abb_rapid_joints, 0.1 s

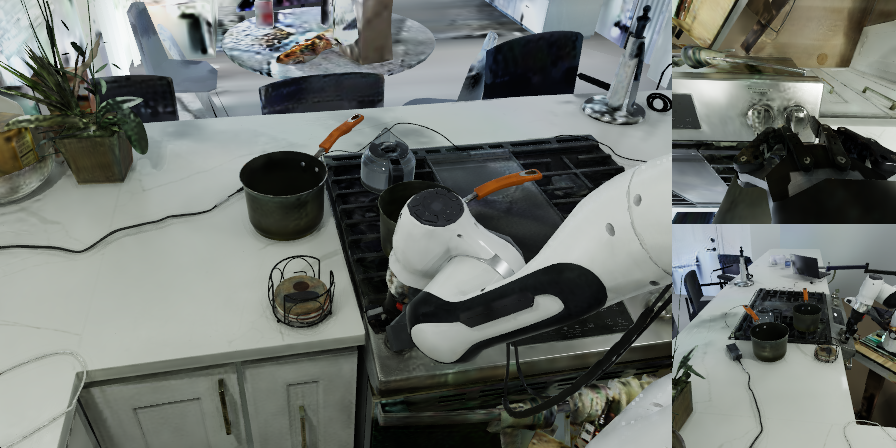R joints -14 -26 5 -163 -12 150 41, 393 -87 32, 20 -17 -97, 65 76 0, 39. Camera 79 488 762, 49 -62 -61, -78 -62 0
MoveAbsJ [-14.2,-26.5,4.5,-163.3,-11.9,150.4,40.6], vmax, fine, tool0;
g_MoveTo 38.8;

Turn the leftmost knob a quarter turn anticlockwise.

MoveAbsJ [-15.1,-25.6,5.2,-162.9,-12.2,150.7,42.7], vmax, fine, tool0;
g_MoveTo 0.3;
